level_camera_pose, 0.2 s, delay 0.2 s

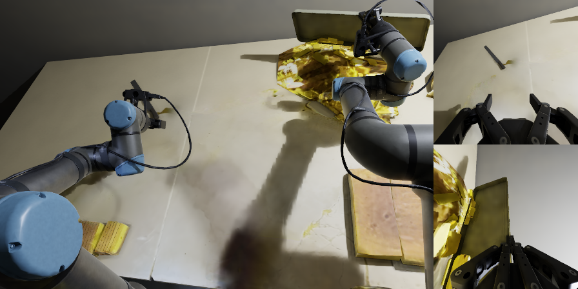R 348 681 957, -15 6 99, 4 -100 6, 4. L -432 746 682, -18 79 59, 96 27 -8, 87. Camera 937, -19 79 58, 97 23 0
R587670489485506599504400506004 L392686420482579559596527492087

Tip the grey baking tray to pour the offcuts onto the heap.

R583669482485488598493401487000 L392686420482579559596527492088
